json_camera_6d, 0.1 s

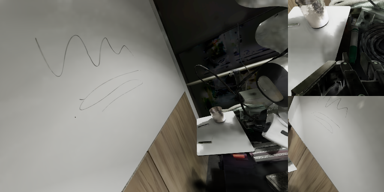R 455 115 482, 30 33 90, 94 -25 -22, 27. Camera 462, -43 -88 -18
{"arm": {"position": [0.455, 0.115, 0.482], "rotation": [-0.151, -0.910, 0.386, 0.943, -0.250, -0.221], "gripper": 0.027}}

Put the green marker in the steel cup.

{"arm": {"position": [0.462, 0.123, 0.486], "rotation": [-0.193, -0.911, 0.365, 0.956, -0.258, -0.138], "gripper": 0.027}}
